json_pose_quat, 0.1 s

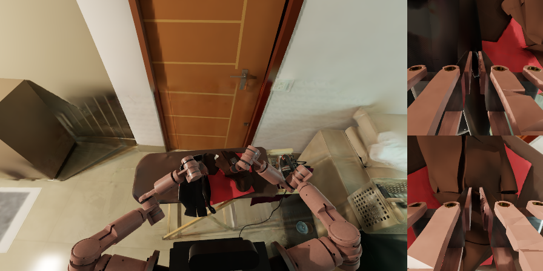R 501 -180 98, 46 -7 -89, 34 -91 25, 10. L 470 14 94, 26 -24 -94, -4 -97 24, 8. Camera -58 46 1129, 62 -4 -78, -7 -100 -1
{"right": {"position": [0.501, -0.180, 0.098], "rotation": [0.084, 0.951, 0.198, 0.222], "gripper": 0.010}, "left": {"position": [0.470, 0.014, 0.094], "rotation": [0.122, 0.984, -0.003, 0.130], "gripper": 0.008}}

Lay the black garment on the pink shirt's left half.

{"right": {"position": [0.502, -0.180, 0.100], "rotation": [0.086, 0.950, 0.197, 0.226], "gripper": 0.000}, "left": {"position": [0.469, 0.000, 0.065], "rotation": [0.119, 0.985, -0.002, 0.127], "gripper": 0.000}}
